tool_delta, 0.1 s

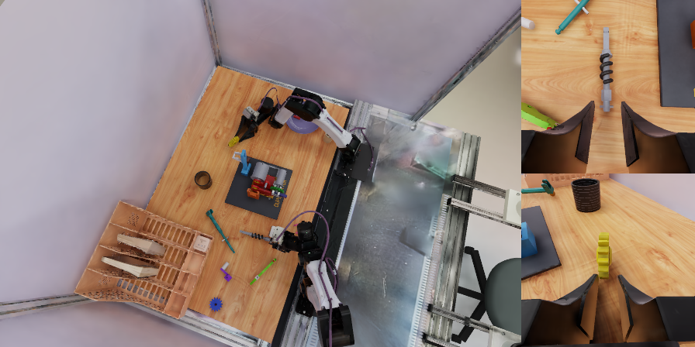R -100 1327 595, -72 -2 -69, -69 -1 72, 26. L 49 1286 123, -83 50 25, 28 -1 96, 31. Camera 1349, 0 95 30, 100 0 0

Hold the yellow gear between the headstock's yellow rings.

R497499505499501501501 L500500500500500500500
